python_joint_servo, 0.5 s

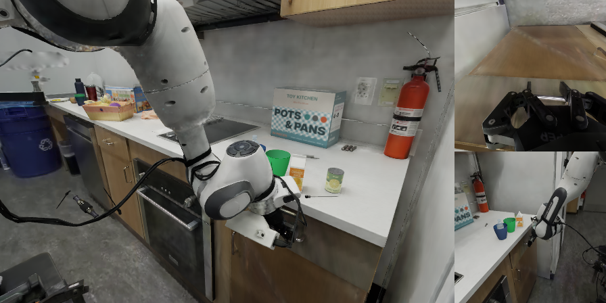R joints -11 45 -1 -116 14 187 -25, 654 -166 64, 40 -12 -91, 5 99 -11, 58. Camera 162 -385 537, 71 61 -37, 65 -76 0
arm.servo_j([-0.191, 0.785, -0.014, -2.027, 0.251, 3.258, -0.438])
arm.gripper.move(0.058)

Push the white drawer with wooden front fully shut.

arm.servo_j([-0.166, 0.798, -0.040, -1.992, 0.259, 3.251, -0.428])
